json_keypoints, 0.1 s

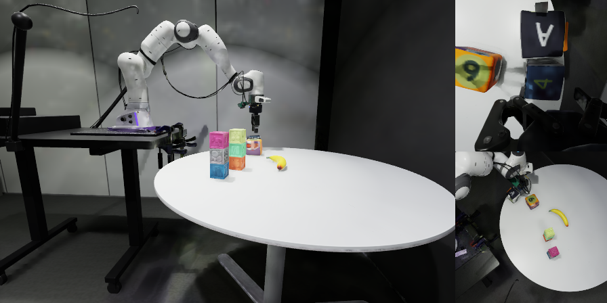R 667 57 103, -1 2 -100, -9 100 2, 84. Camera 582 -1221 245, -6 98 -20, 100 6 0
{"arm": {"points": [668.6, 55.2, 222.9, 671.7, 5.8, 101.9, 662.7, 108.9, 103.9]}}

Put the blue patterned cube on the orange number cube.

{"arm": {"points": [671.9, 51.6, 215.6, 676.2, -0.5, 95.8, 667.4, 102.7, 95.4]}}
